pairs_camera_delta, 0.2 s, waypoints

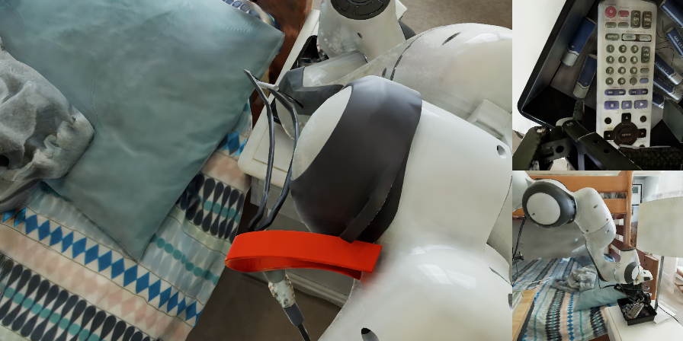R 140 -145 1064, 7 16 98, -99 10 6, 77. Camera 1123, 0 -41 -91

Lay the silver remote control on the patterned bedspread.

position x=+0 y=-2 z=+3 rotation rx=+0.5 ry=+0.1 rz=+1.2 grip=-1
